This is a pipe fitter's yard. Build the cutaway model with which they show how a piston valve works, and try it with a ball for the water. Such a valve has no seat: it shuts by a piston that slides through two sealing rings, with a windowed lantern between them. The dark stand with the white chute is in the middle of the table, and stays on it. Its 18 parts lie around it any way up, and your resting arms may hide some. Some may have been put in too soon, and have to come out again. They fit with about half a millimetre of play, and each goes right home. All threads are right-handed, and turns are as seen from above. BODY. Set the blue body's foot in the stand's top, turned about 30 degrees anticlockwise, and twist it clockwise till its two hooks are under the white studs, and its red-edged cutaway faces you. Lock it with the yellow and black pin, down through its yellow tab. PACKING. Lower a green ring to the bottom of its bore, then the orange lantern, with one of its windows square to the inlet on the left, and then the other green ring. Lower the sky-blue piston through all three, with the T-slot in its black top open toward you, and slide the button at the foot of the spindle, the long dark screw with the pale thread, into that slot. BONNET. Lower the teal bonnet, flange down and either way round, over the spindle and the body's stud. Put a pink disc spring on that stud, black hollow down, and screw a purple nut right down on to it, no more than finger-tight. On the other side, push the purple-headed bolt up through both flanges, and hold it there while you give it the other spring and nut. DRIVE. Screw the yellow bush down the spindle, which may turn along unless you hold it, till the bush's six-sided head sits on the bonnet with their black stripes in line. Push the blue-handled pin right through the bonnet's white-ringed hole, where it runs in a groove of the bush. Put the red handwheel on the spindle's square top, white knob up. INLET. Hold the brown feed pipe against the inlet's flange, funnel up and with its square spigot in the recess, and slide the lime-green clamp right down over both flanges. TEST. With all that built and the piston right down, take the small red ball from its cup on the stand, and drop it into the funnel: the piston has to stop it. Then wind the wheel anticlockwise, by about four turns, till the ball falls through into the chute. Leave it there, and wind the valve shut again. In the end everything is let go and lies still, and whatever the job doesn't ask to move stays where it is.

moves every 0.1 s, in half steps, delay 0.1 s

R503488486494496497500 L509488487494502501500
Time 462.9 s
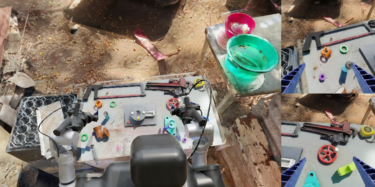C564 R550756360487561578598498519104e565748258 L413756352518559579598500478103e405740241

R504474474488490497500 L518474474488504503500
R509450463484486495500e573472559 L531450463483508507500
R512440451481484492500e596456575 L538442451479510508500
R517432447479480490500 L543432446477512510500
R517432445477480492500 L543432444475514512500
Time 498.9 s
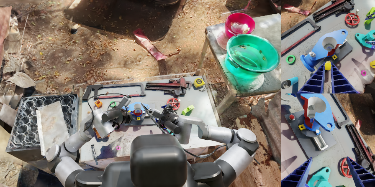C564 R516760345462576553546466582075e602706290 L479750344538578550582496443014e403723280

R526484506474506500500 L550544506489476511490
R519484508480506500500 L536544503491480509490
R520486506482506500500 L520548502493484507490e530500519
R520488500478504502500 L504562502491482507490e517500510
R522488504478506502500 L498568504491482509490
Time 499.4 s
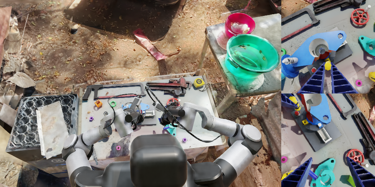C564 R521758344463586535550486586075e603700292 L486763345523584549591498459014e415725288

R520488502477512510500 L502562502495486506490
R518488496477516516500 L502554500498492502490
R514492499487510511500 L500534498
R508494497494512518500 L502510502e501494506
R503494488496520528500 L504498504e499488512
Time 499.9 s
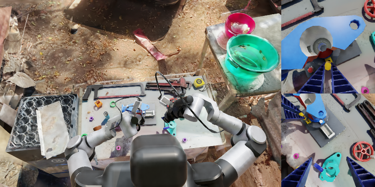C564 R524755343455585526559506581075e606697288 L486774344519586547593499464014e417728287

R507498485493524530500 L499496506
R503496484493522532500 L502496502
R505496484495522532500e530512434 L502496502
R505498484495522532500e526514432 L502494504
R504498482495522532500 L502494504
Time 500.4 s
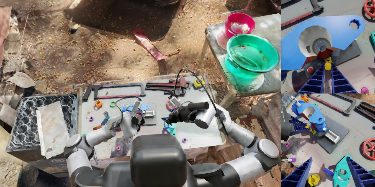C564 R525754340438571533569529566075e614699274 L486774345518586547593500464014e416726288

R505496484495522532500 Le499488510
R504496482493522532500 Le497486510
R505498486494522528500
R505500490496514518500
R503498490499512516500
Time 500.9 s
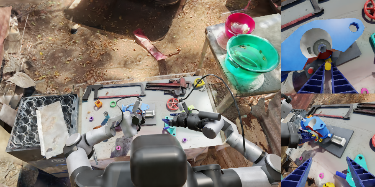C564 R526754337429556543570549551075e618700259 L486774345518586548594500465014e416725289

R501494490498514520500
R501498488496512520500
R501498492496512518500e496524459
R503496494496514518500 Le495486510
R501496494499508510500 Le495488510
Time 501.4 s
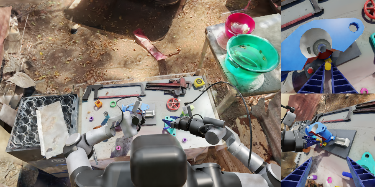C564 R526753335426545550566562542075e618704251 L486774345518586548594499465014e416725289

hold
hold
hold
hold
hold
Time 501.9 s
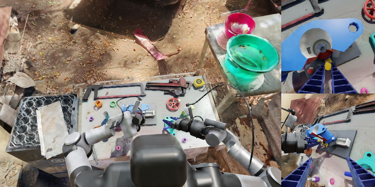C564 R526753334426544551566563541075e617705248 L486774345518586548594500465014e415724290

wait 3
L502502500
L502504500
L502506500
L502506500
L502510500
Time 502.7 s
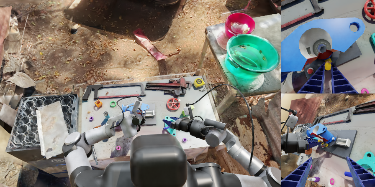C564 R526753334426544551566563541075e617705248 L486774345518586548594500465014e415724290

L500512500
L500512498
L500512498
L500514498
L500512500
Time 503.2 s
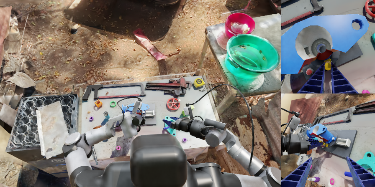C564 R526753334426544551566563541075e617705248 L486777345518586548594500465014e415724289

L500512500
L500514500
L500512500
L500512500
L500512500
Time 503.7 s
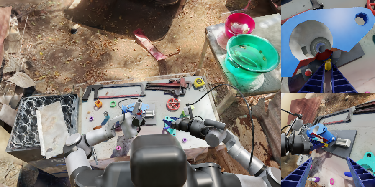C564 R526753334426544551566563541075e617705248 L486780345518586548594500465014e415725288

L500510500
L500506500
L500500500
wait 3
L500500500500500500514
L500500500500500500509
L500500500500500500506
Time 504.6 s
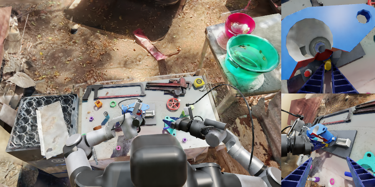C564 R526753334426544551566563541075e617705248 L486781345518586548594500465023e415725288

hold
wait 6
L497478490
L492456481
L474450476498500500500
L454458474494498501500
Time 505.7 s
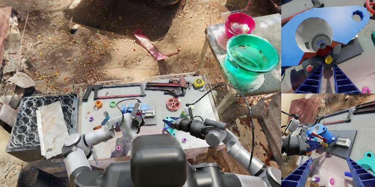C564 R526753334426544551566563541075e617705248 L484774342518587547594500465023e412724288

L452470478494498501500
L447484481492498501500
L438496478490498503500
L430498480490496503500
L459498486494498501500e465470491
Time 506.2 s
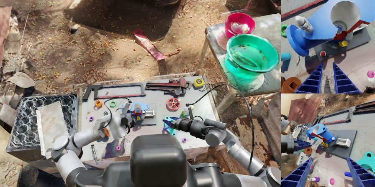C564 R526753334426544551566563541075e617705248 L468771336514591539595499468023e402718284

L459498488494498501500e465468491
L445498483490500503500
L429498482490496503500
L459498488494498501500
L459498486494498501500
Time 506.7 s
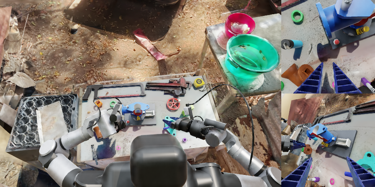C564 R526753334426544551566563541075e617705248 L455771332511594533595499470023e393712279

L445498481490498503500
L429500482490496503500
L459500490494498501500
L455500488494496503500
L443500483490496503500
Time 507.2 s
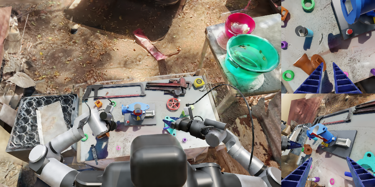C564 R526753334426544551566563541075e617705248 L442771328509596526596499471023e386706273

L427500482488496503500
L457500490494498501500
L457504490494496501500
L443508483490496503500
L428510480488494505500
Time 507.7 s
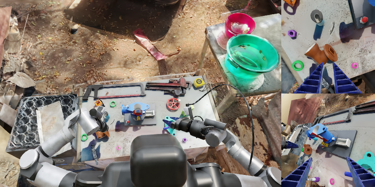C564 R526753334426544551566563541075e617705248 L427772324505598517597499474023e381701268

L457506488494496501500
L459514490494496501500
L447522485490498501500
L433528480488494503500
L459518488492496503500
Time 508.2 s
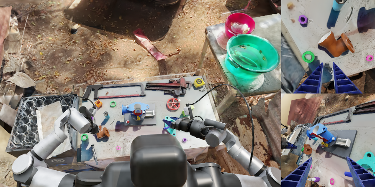C564 R526753334426544551566563541075e617705248 L414776320503600508597499476023e379697263

L465520489494496503500
L461526489492498501500
L455528486492496501500
L465522489494496501500
L475516492494498501500
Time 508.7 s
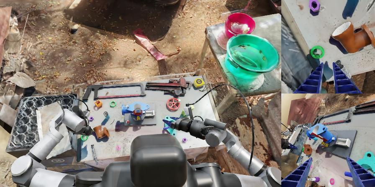C564 R526753334426544551566563541075e617705248 L404782317501600502598500479023e378698261

L486516495
L494518497
L496518498
L496516498
L498514500
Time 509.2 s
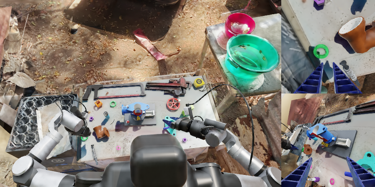C564 R526753334426544551566563541075e617705248 L402786316500600501598500479023e378699261

L498514500
L498514498498500500500
L498512498
L500506500
hold
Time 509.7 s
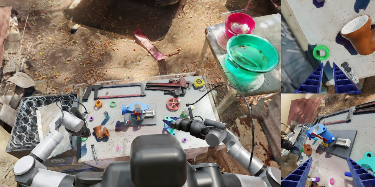C564 R526753334426544551566563541075e617705248 L401789316500600500598500479023e379701261

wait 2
L500516502
L500528504
L500530502500502500500
L500518502
L500514500
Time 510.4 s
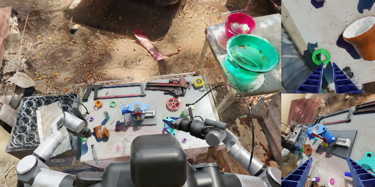C564 R526753334426544551566563541075e617705248 L401793317500600500598500478023e380703262

L500516500
L500516498
L500514498
L500514498
L500514498
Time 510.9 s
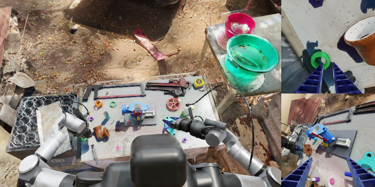C564 R526753334426544551566563541075e617705248 L401797317500600500598500478023e381705262

L500514498
L500510498
L500504498
hold
hold
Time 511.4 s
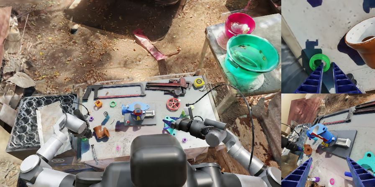C564 R526753334426544551566563541075e617705248 L401799317500600500598500478023e381706262

hold
L500502500500500500477
L500500500500500500477
L500500500500500500490
L500500500500500500492
L500500500500500500492
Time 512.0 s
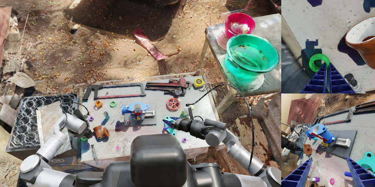C564 R526753334426544551566563541075e617705248 L401799317500600500598500478008e380704261

L500500500500500500492
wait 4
L500476500
L500450500
L502432472500510500492
L505430444502520500492
L512446431500524500492
L522458438500526500492
